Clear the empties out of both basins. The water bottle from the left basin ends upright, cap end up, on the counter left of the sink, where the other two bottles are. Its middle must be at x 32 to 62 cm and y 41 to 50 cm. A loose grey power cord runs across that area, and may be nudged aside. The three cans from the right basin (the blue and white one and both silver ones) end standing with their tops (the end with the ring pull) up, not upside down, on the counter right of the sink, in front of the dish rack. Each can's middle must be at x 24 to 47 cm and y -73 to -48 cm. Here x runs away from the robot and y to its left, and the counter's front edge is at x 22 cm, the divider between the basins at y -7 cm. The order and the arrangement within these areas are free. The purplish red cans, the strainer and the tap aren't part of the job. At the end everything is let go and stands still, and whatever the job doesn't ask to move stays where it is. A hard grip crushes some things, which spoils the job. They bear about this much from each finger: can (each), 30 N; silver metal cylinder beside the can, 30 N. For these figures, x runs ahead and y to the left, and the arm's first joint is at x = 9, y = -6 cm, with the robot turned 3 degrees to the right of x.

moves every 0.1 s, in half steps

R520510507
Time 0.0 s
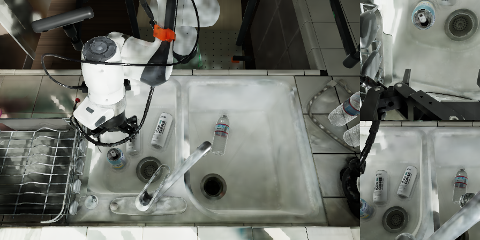C566 R450685309487596476598516512088e499582428

R541522514
R567528521498502496500
R585528524495502496500
R597524529494504495500
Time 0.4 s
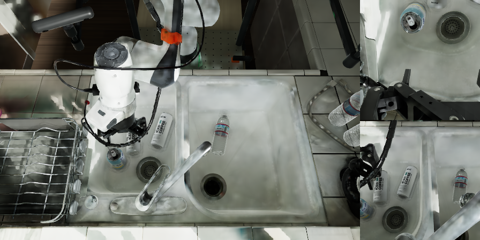C566 R458691310489597477598515512088e499582429

R575508526494504495500
R577502527492504493500
R581496528491504492500
R596498530491506489500
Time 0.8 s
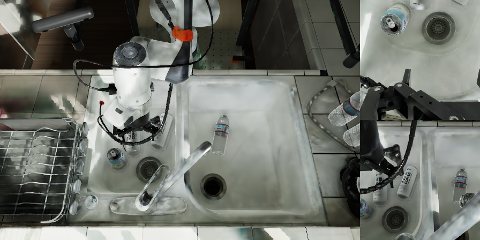C566 R467694312490597477599513511088e501582432

R578496526492506491500
R583496527491506489500
R587496528491508486500
R600496529491508486500
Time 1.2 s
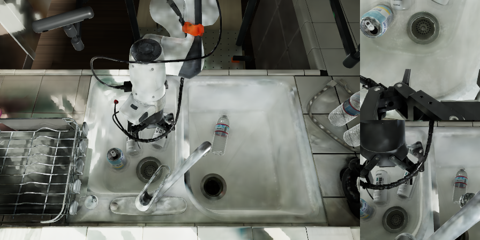C566 R480695316494597475599509509088e502583437

R581494526492506488500
R583492527492506488500
R587492528492508488500
R597494532492510488500
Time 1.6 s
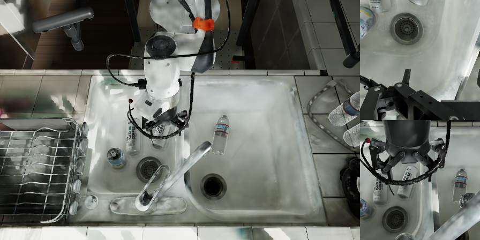C566 R490696318497596474600505507088e502583441

R578494526494508489500
R581496528494508489500
R583496530495510488500
R594498532495510488500
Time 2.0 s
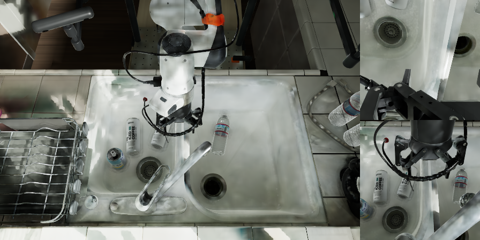C566 R503697321501596473600500503088e503583444

R575496526495508490500
R576500529496508489500
R579504532498510487500
R590508534499512486500
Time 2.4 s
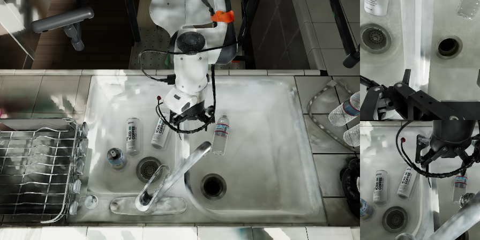C566 R512699324503596474600497501088e504584446

R571504528498510490500
R572510531499510489500
R573518532502512489500
R582526534503512487500
